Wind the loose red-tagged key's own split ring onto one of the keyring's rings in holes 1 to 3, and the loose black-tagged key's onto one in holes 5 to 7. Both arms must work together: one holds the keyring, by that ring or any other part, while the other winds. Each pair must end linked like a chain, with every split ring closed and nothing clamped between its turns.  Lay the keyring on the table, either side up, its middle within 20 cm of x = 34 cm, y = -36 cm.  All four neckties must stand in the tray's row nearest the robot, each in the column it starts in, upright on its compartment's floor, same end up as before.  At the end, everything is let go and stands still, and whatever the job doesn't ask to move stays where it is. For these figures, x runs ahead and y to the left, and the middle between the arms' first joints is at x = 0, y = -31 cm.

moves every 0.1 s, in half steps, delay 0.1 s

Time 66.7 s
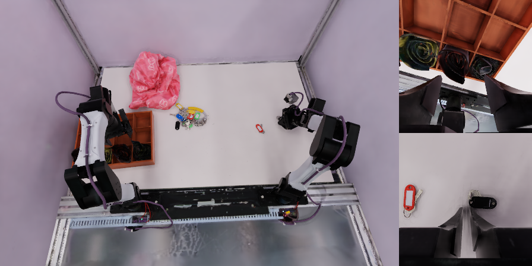C562 R594733391463571559588506548015 L415703353489597522590501544076

R508460525471494465500
R508470525469496468500
R505478524467496468500
R505478522468496470500
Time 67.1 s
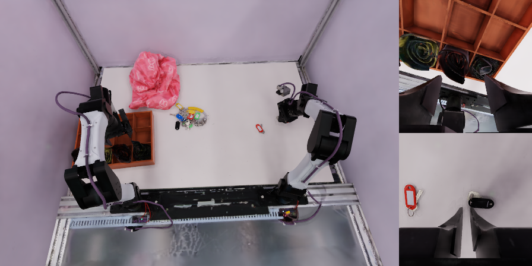C562 R594731392474588541587503549015 L415703353489597522590501544076

R503472524468498472500
R504472526470500471500
R501472525469502474500
R501476523469502474500
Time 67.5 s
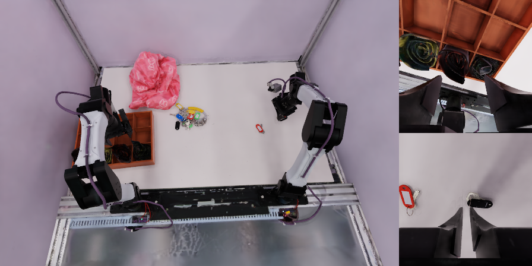C562 R594731394488598519586501551015 L415703353489597522590501544076

R500478521467502475500
R503484516470502476500
R503488510470504478500
R504486505483504484500
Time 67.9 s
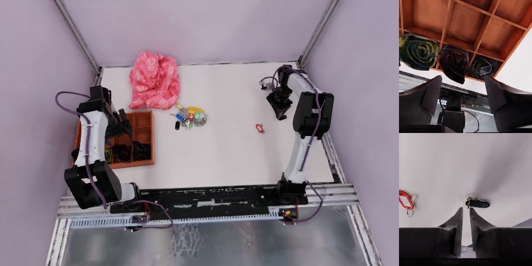C562 R593732397502600498586499552015 L415703353489597522590501544076

R503484503494504494500
R502478508
R500474521511502503500
R499476530516502504500
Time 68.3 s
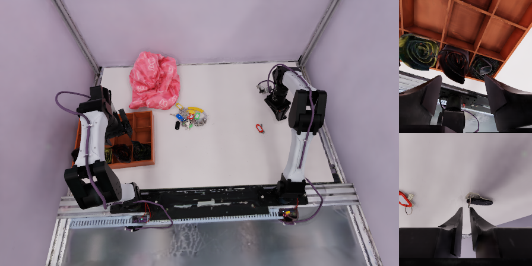C562 R594733393507599487586501551015 L415703353489597522590501544076

R497476532518500505500
R497480530516500505500
R497484526514500506500
R497484524514500504500
